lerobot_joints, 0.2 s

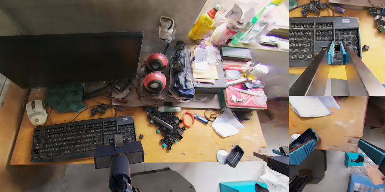R joints 119 -66 61 134 34 -129 -131, 301 -441 79, 29 -1 -96, -1 -100 1, 91. L joints -103 -101 151 -114 21 113 -51, 439 198 53, 50 -1 -87, 1 -100 1, 14. Camera 386 182 735, 32 -15 -93, -12 -99 12
{"right_j1.pos": 119.4, "right_j2.pos": -66.2, "right_j3.pos": 61.4, "right_j4.pos": 133.5, "right_j5.pos": 34.1, "right_j6.pos": -128.7, "right_j7.pos": -131.2, "right_grip.pos": 99, "left_j1.pos": -103.4, "left_j2.pos": -101.1, "left_j3.pos": 150.6, "left_j4.pos": -113.7, "left_j5.pos": 21.3, "left_j6.pos": 113.2, "left_j7.pos": -51.3, "left_grip.pos": 15}

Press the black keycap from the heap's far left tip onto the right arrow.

{"right_j1.pos": 119.4, "right_j2.pos": -66.2, "right_j3.pos": 61.4, "right_j4.pos": 133.5, "right_j5.pos": 34.1, "right_j6.pos": -128.7, "right_j7.pos": -131.2, "right_grip.pos": 99, "left_j1.pos": -99.4, "left_j2.pos": -99.6, "left_j3.pos": 151.5, "left_j4.pos": -117.7, "left_j5.pos": 24.6, "left_j6.pos": 113.9, "left_j7.pos": -50.3, "left_grip.pos": 0}
